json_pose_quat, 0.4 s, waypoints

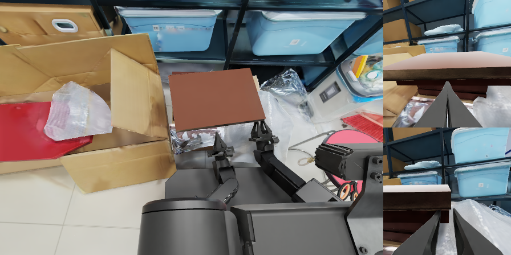R 384 -139 394, 93 12 35, 16 -98 -8, 25. L 308 69 421, 97 16 18, 17 -98 -8, 0. Camera 69 194 1091, 38 -2 -93, -2 -100 2
{"right": {"position": [0.384, -0.139, 0.394], "rotation": [0.088, -0.568, -0.014, -0.818], "gripper": 0.025}, "left": {"position": [0.308, 0.069, 0.421], "rotation": [0.091, -0.639, -0.026, -0.764], "gripper": 0.000}}

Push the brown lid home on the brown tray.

{"right": {"gripper": 0.026}, "left": {"position": [0.317, 0.052, 0.435], "rotation": [0.085, -0.624, -0.023, -0.777]}}
